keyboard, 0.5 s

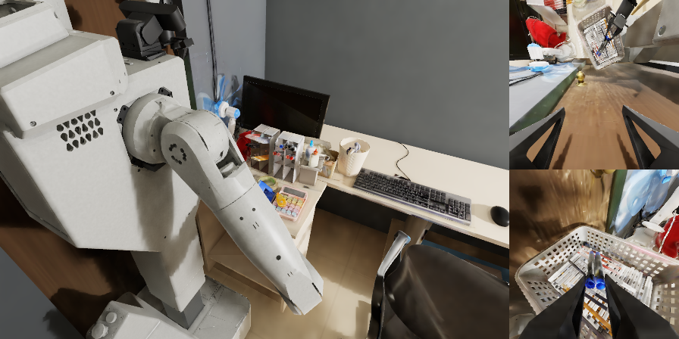R -208 735 897, -44 46 77, 87 0 49, 29. L -305 343 1051, 2 100 -2, -49 -1 -87, 89. Camera 832, 0 62 78, 100 0 0

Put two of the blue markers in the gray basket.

R> a1 f1 w1 z15
